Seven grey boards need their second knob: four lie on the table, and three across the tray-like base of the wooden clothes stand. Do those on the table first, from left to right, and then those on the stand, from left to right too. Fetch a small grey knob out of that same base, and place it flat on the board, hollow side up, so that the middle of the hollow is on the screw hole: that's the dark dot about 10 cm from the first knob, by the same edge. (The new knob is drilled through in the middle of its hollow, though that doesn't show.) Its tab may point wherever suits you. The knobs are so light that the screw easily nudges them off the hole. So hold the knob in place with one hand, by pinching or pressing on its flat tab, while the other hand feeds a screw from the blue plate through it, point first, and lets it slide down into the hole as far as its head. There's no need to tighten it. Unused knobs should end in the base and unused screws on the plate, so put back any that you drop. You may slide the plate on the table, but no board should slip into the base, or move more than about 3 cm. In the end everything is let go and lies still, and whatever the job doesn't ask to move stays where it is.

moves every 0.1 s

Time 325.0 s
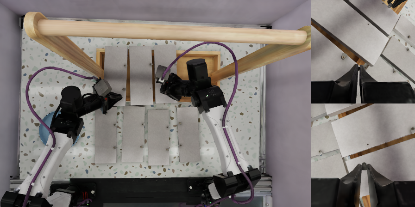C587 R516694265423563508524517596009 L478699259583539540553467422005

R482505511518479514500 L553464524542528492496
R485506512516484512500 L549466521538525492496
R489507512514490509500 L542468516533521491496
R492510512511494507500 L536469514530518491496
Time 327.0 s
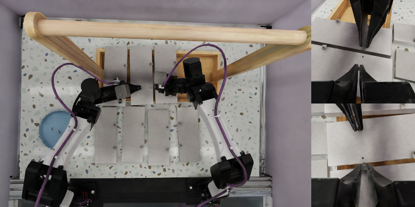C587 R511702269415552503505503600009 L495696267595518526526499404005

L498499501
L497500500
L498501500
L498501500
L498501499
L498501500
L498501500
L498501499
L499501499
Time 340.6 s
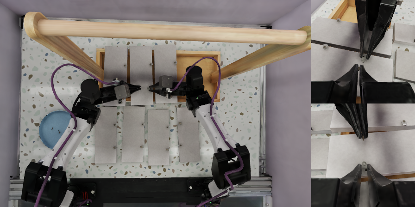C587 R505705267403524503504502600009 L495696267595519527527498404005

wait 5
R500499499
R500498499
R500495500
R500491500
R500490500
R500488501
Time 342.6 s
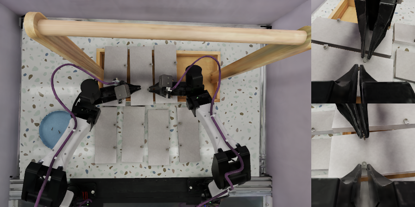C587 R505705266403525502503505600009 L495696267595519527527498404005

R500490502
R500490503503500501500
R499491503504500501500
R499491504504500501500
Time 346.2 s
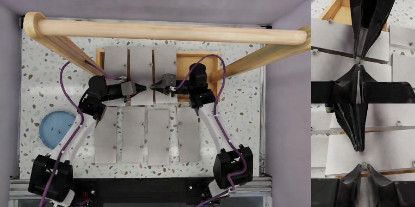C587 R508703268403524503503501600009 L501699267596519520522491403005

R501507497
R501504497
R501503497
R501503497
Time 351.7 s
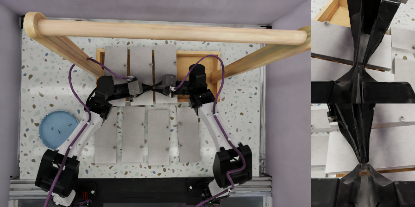C587 R508705268403524502503503600009 L506702267596518520522491403005

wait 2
L500499501
L500499501
L500499501
L500498501
L500498501
L500498501
hold
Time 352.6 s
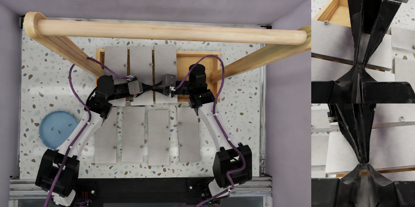C587 R508705268403524502503503600009 L506702268596519520522490403005

hold
L500498501
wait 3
L500499501
L500500501
L500502500
L500503500
L500504500
L500505500
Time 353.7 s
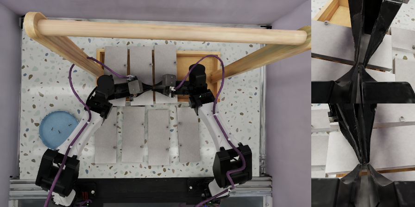C587 R508705268403524503503503600009 L506702268596519520522490403005

L500504500
L500504500
L500504500
L500504500
L500504500
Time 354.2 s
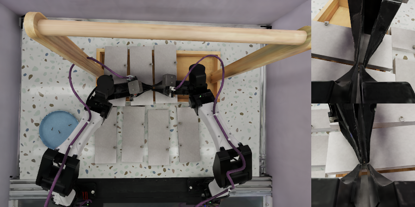C587 R508705268403524503504503600009 L507702268596518520522491403005

L500504500
L500504499
L500504499
L500504499
L500504499
L500504499
L500504499
L500503499
L500502499
L500500500
L500500500499499501514
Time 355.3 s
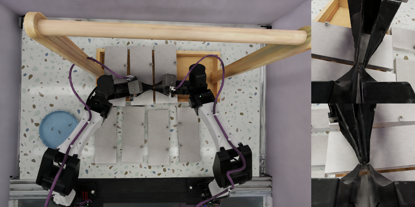C587 R508705268403524503504503600009 L507702268596518520522491403005

L500500500499499501510
L500500499499499501509
L501500495
L501499495
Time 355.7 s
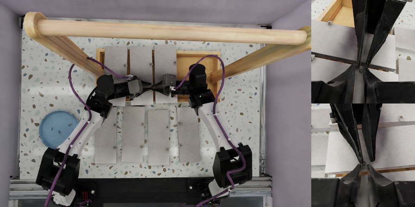C587 R508705268403524503504503600009 L506703269596518522524492403015

L501499495
L501499496
L501499496
L501498496
L501496496
L497493496
L494488497
L492484497
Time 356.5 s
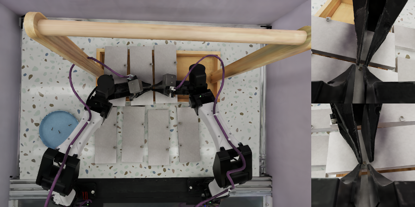C587 R508705268403524503504504600009 L506704268596521521524489404014

L490483497
L488479500503501498500
L486478502505500498500
L485477502505500498500
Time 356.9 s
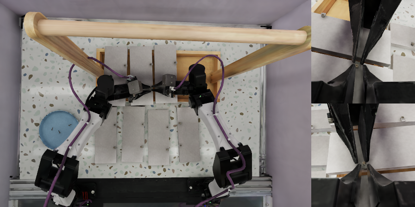C587 R508705267403524502503504600009 L505705266596522519523486404014

L484475502505500497500
L487475504506500497500
L489476507507500497500
L491476509508499497500
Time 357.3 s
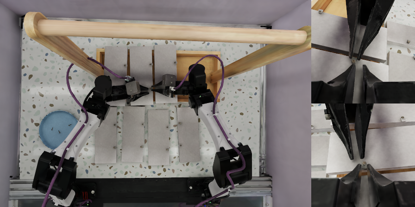C587 R508705267403524502503504600009 L503704264596523518522484404014

L492476509508499497500
L492475510509499497500
L492476510509499497500
L493477509508499497500
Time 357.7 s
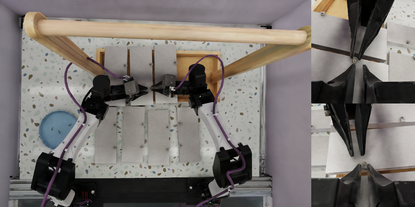C587 R508705268403524502503503600009 L502702265596522519522486404014

L496482507507499498500
L499490504505500498500
L501497502
L501501501
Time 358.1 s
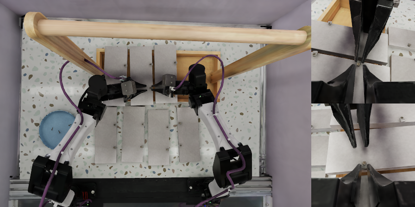C587 R508705268403524502503503600009 L501697267596518520522491403014

L501503500
L501504500
L500505500
L500505500
L500505500
L500505500
L500505500
L500505500
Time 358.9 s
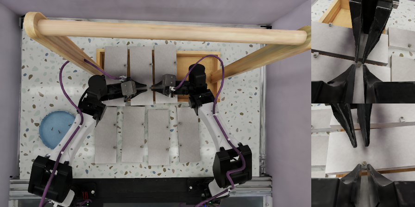C587 R508705268403524502503503600009 L501697267596518520522491403014

R501500500500500500514 L500505500
R501500500500500500514 L500504500
R501500499500500500512 L500504500
R500501499 L500504500
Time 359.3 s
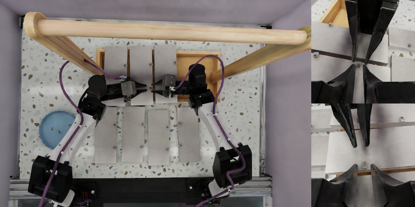C587 R508705268403524502503503600022 L501697267596518520522491403014

R501501499 L500504500
R501500500 L500504500
L500503500
L500501500
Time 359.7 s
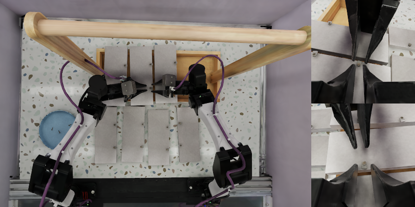C587 R508705268403524503503503600022 L501698267596518520522491403014

L500499500
R501499499 L499496500
R500498499 L499493499
R501496499 L497487498
R502494499 L495481496
R503490499 L492472494499499500500
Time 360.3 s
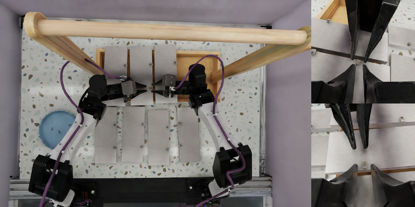C587 R508705268403524502503503600022 L501699266596520519522489403014

R504486499 L488464493
R505481499 L480455489498496499500
R507477499 L474453486495493499500
R507471501500501499500 L467460481488489499500
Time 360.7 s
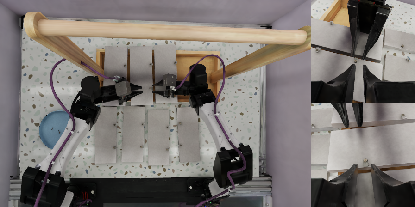C587 R509706267403525502504506600022 L496690264595520522525486404014

R506464503503501499500 L463467481482485499500
R506459507504503497500 L457476481475479499500
R507457509506505496500 L453483481470475499500
R509458512506507493500 L452488481466472498500
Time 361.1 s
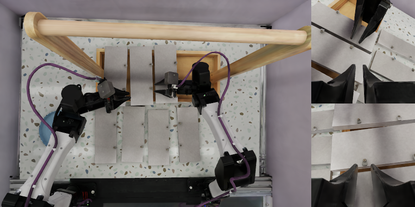C587 R511701268404528504506507600022 L483684258590525534541466416014

R512461514505508491500 L452491482465471498500
R515465516504510487500 L454495482464470497500
R519470516503512485500 L456499482463469496500
R524475514501513482500 L457503481463468495500
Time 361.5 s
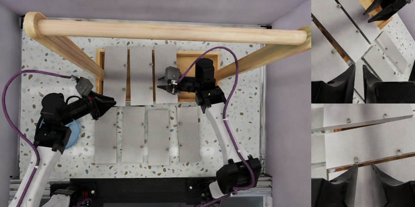C587 R515696272409539512516505599022 L470683253580537548560441445014

R528478513500514480500 L458504480464467495500
R534481513499515477500 L459506480465466495500
R539485510498515476500 L460506480465465495500
R544492506496514475500 L461508480466465494500
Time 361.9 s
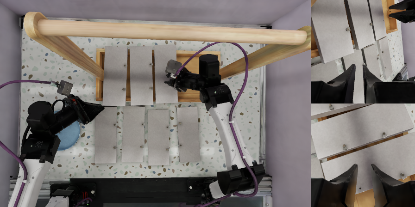C587 R523693276421557522529503596022 L458684248566551556567427487014

R548497502494513474500 L461510480467464494500
R550503499493511475500 L461513479467463494500
R550509497491510476500 L462513479468463495500
R547517494489508478500 L463514479469462495500
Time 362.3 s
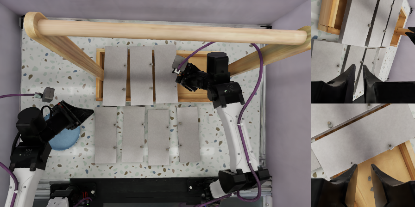C587 R536693277438574527540500592022 L448687243549565558560426532014

R544520493488507479500 L463515478470462495500
R538519492490505482500 L463517476470461496500
R534514492492504485500 L463518476471460496500
R528513494494502488500 L464520475471460497500
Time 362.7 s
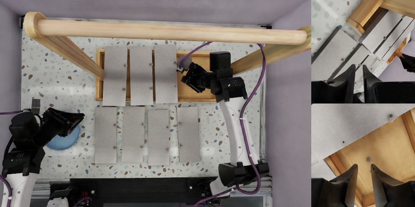C587 R547699275452585521545503589022 L438692238533579552538438569014

R524513497495502490500 L464521475471460498500
R518517500496501493500 L464523474471459499500
R513519501498500494500 L463524473471459500500
R508520502499500496500 L463527474471459502500
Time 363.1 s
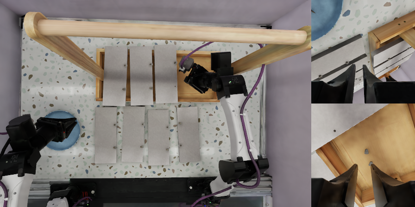C587 R552704274458589518546504588022 L429697232518590540508458591014

R504522503 L463529474470460502500
R503527503 L465533476469462503500
R502529505 L466532478470464504500
R501529505 L470530483474469505500
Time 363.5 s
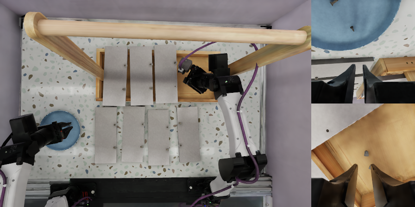C587 R552711274459589517547505588022 L421708226508598516476487596014

R501527506 L473527487479473506500
R500523506 L478525491484480506500
R499519505 L481523494487484506500
R499515504 L485518496491490505500
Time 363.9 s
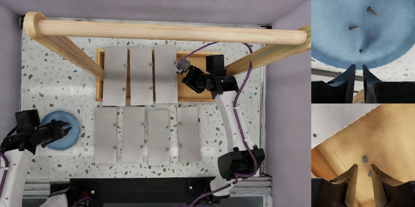C587 R552717275459589517547505588022 L417717224505600501459501591014

R499512503 L488514498495493505500
R500509502 L490508500498496504500
R500507501 L492506500499497504500
R500506500 L493505497498498504500
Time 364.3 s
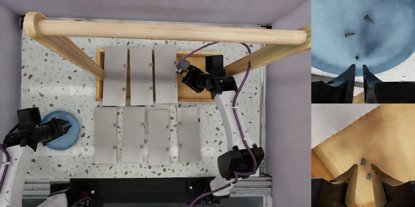C587 R552719276459589518547503588022 L416720226503600501456501590014

R500506499 L494505494497498503500
R500506499 L494504492496498503500
R500506499 L495504491496498503500
R499504499 L495503490496498503500
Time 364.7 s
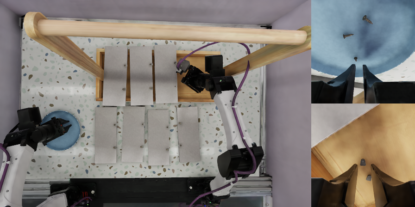C587 R553720276459590518547504588022 L416720226503600501455500589014

L495503490496499503500
L495502492496499502500
L496501494497499502500
L498500495
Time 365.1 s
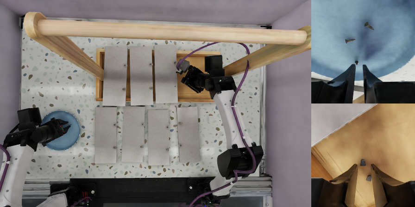C587 R553720275460590518547504588022 L414721225501600499454501589014

L500500496
L501500497
L501499499
hold
